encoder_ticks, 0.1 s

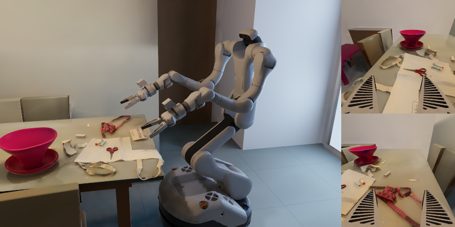R joints -67 1 1 -102 1 -54 -1, 521 -230 147, 91 0 -42, -2 -100 -3, 119. L joints 68 1 -1 -102 0 54 1, 518 251 143, 90 3 -43, 3 -100 -2, 119. Base. Camera 987 1731 813, -36 -87 -34, -93 38 0
1284,2060,2058,890,2056,1439,2038,119,2817,2058,2040,887,2048,2663,2058,119,0,0,2048

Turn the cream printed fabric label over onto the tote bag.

1284,2060,2058,891,2056,1439,2038,119,2817,2058,2040,887,2048,2663,2058,119,7,-6,2048
